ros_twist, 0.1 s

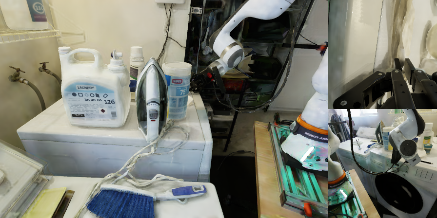R 545 -79 25, 63 54 -55, 44 33 83, 9. Camera 317 717 353, 36 -80 -48, -90 -43 4

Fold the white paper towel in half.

twist: {linear: {x: 0.000, y: 0.000, z: 0.000}, angular: {x: 0.00, y: 0.00, z: 0.00}}
gripper: {position: 0.000}
